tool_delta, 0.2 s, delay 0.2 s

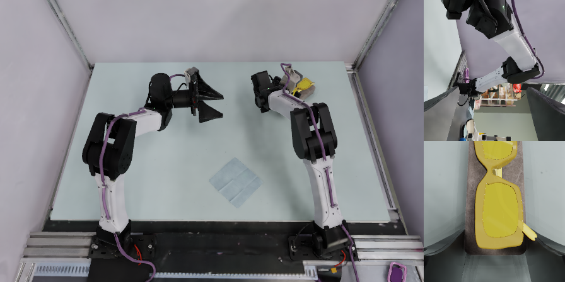R 269 924 714, 68 50 53, 62 -2 -78, 67. L 3 737 560, 100 1 8, 1 -100 2, 87. Camera 944, -2 86 50, 100 2 0

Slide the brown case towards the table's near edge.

R502499500500501501459 L500500500
